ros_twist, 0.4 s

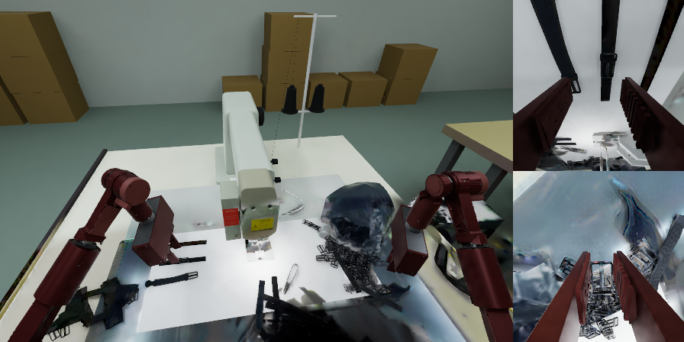R 545 -403 58, 0 0 -100, -93 36 0, 18. L 576 228 70, 7 -24 -97, 99 12 4, 40. Base. Camera 138 0 689, 81 -1 -59, -1 -100 1

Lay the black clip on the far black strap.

right_twist: {linear: {x: -0.059, y: 0.203, z: 0.064}, angular: {x: 0.12, y: -0.25, z: 0.48}}
right_gripper: {position: 0.004}
left_twist: {linear: {x: -0.187, y: -0.126, z: 0.045}, angular: {x: 0.03, y: -0.43, z: -0.12}}
left_gripper: {position: 0.040}
cmd_vel: {linear: {x: 0.000, y: 0.000}, angular: {z: 0.000}}
